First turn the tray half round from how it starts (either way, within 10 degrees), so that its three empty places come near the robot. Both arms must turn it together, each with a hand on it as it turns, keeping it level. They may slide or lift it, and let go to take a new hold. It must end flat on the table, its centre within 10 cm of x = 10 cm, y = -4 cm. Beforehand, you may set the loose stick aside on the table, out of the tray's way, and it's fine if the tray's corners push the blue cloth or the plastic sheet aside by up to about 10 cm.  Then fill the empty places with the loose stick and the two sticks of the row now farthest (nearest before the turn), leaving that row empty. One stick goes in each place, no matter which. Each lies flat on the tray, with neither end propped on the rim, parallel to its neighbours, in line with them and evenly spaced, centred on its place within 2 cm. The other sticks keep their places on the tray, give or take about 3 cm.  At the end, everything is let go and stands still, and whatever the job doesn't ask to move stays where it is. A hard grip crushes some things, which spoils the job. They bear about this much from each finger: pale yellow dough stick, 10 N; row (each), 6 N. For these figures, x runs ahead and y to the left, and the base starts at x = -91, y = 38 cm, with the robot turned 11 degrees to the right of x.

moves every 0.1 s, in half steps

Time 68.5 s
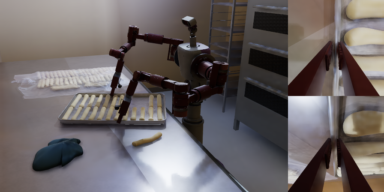C520 R437685765472596500497499400009e472598853 L460686650464593498504504600010e541614578 E500528

R480496496500494502492 L510498502500492500490e500516500
R480498498500494502492 L512500503500492500490
R474498496500490502492 L515496505500488502490
R470496496500488502492 L517496508500486502490
R468496495500488502492 L517498508500488500490
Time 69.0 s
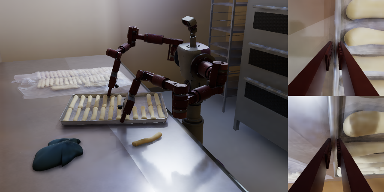C520 R431685764471596497506499400009e472599853 L464686651465593495495504600010e541616579 E500528

R468496495500488502492 L519498508500488500490e495514505
R470496496500488500492 L519496508500486502490e494518507
R482496498500494500492 L509498504500492502490
R482498496500494502492 L509498506500492500490
R473496492500490502492 L514496509500488500490
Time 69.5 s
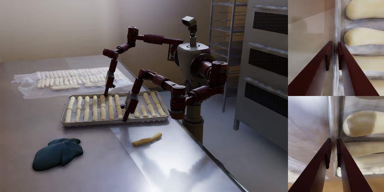C520 R425685763472596495515499401009e472601853 L468686654465593492487504599010e539619581 E500528

R469496493500488502492 L516498512500486502490
R471498494500488502492 L516498512500488502490e489518512
R471498494500488502492 L516496512500488502490e489522514
R469496493500488502492 L515498514500486500490
R480496496500492502492 L509498506500490500490
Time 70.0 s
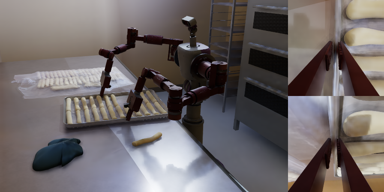C520 R418685761472596492525499403009e471602852 L473686657466593488476504597010e535621584 E500528

R480496496500492500492 L508498508500492502490
R473496492500490500492 L511498515500490502490
R469496491500488502492 L513498515500486502490e483520521
R471496494500488502492 L513498515500486500490e483524523
R471496494500488502492 L515498518500486500490
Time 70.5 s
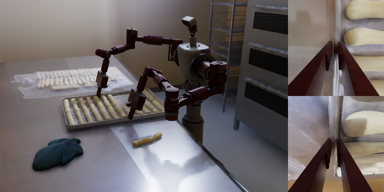C520 R412685760474596489535499406009e471604850 L476686662467593484467504594010e532624588 E500528

R469496491500488502492 L513498517500488502490
R481496494500492502492 L506498510500492502490
R481496494500494502492 L506498510500492500490
R473496492500490502492 L511498517500488500490e484520525
R469496491500488502492 L512498521500486502490e481524531
